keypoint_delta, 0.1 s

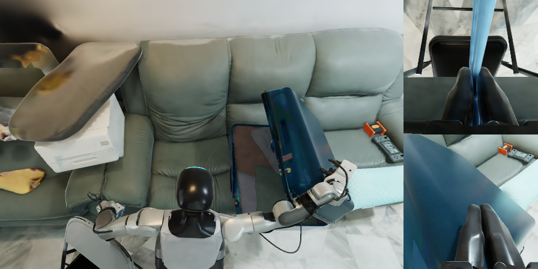R 495 825 364, 44 53 73, 83 8 -56, 0. L -461 1173 226, -16 95 -27, 86 -1 -51, 6. Camera 1846, -1 84 54, 100 1 0

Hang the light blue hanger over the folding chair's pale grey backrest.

R500500500 L500506501494500502505500495
